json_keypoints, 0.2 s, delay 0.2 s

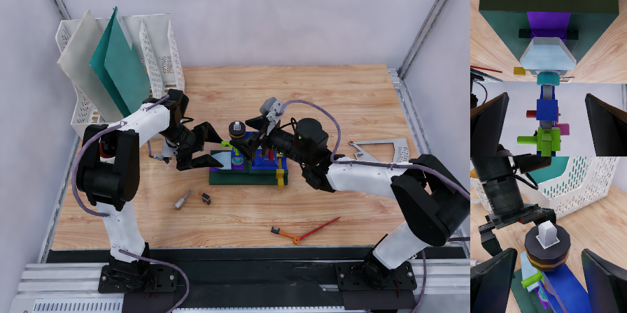R 323 34 206, 53 85 -3, 85 -53 2, 67. L 331 105 92, -3 -53 -85, 100 -1 -2, 76. Camera -200 51 920, 53 0 -85, -1 -100 -1
{"right": {"points": [259.5, -67.7, 208.6, 286.0, 57.0, 204.7, 359.7, 11.2, 206.4]}, "left": {"points": [334.2, 167.9, 194.0, 379.0, 104.3, 90.8, 283.3, 105.0, 93.2]}}

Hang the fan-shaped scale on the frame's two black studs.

{"right": {"points": [239.3, -101.1, 226.7, 277.1, 16.4, 217.9, 328.1, -15.3, 219.2]}, "left": {"points": [334.1, 167.9, 194.1, 378.9, 104.4, 90.9, 283.3, 105.1, 93.3]}}
